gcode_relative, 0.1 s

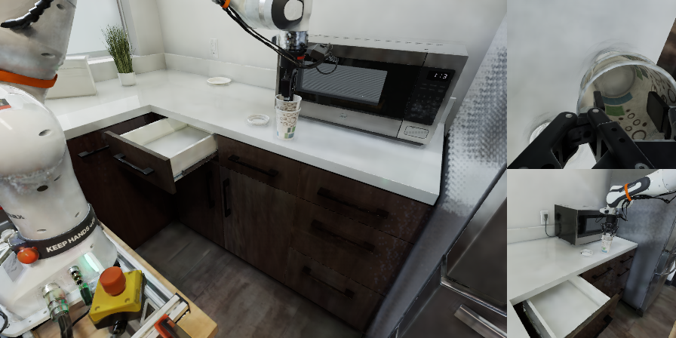R 694 -84 133, 2 0 -100, -94 -34 -2, 46. Camera -44 -509 405, 66 51 -55, 62 -78 2

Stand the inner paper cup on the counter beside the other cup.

G91 G1 X-0.3 Y0.4 Z17.9 A0.0 B0.0 C0.0 S47.6
